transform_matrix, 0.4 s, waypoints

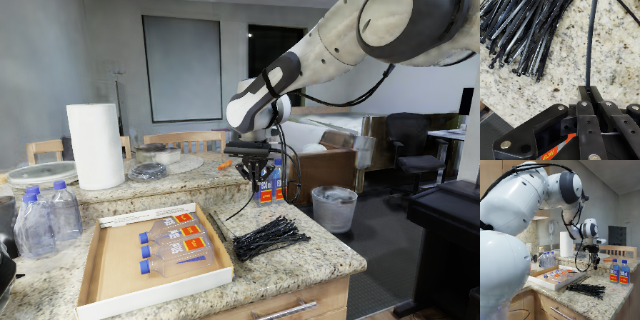R 729 21 128, 6 -7 -100, 73 68 -1, 6. Camera 10 431 438, 87 -43 -25, -44 -90 -1
matrix: -0.682 0.729 0.060 0.729 0.725 0.685 -0.075 0.021 -0.095 -0.008 -0.995 0.128; gripper: 0.006

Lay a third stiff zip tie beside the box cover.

matrix: -0.897 0.343 0.280 0.799 0.339 0.939 -0.064 0.067 -0.284 0.037 -0.958 0.131; gripper: 0.000
